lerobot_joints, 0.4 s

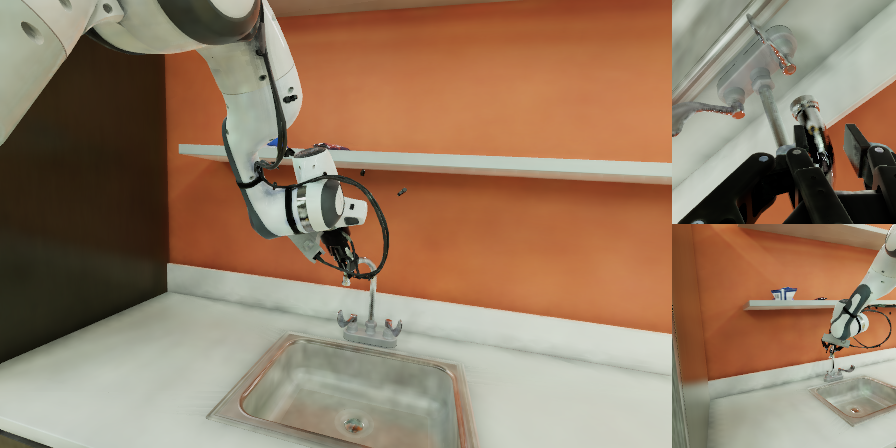R joints -19 29 6 -110 -23 172 49, 741 -150 208, 53 -14 -84, 61 75 26, 34. Camera -76 -352 454, 95 28 -15, 29 -96 5
{"j1.pos": -18.9, "j2.pos": 29.3, "j3.pos": 5.8, "j4.pos": -109.8, "j5.pos": -23.3, "j6.pos": 172.1, "j7.pos": 48.6, "grip.pos": 38}

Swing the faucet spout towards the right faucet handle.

{"j1.pos": -17.8, "j2.pos": 31.6, "j3.pos": 5.9, "j4.pos": -106.0, "j5.pos": -20.4, "j6.pos": 170.1, "j7.pos": 52.3, "grip.pos": 39}
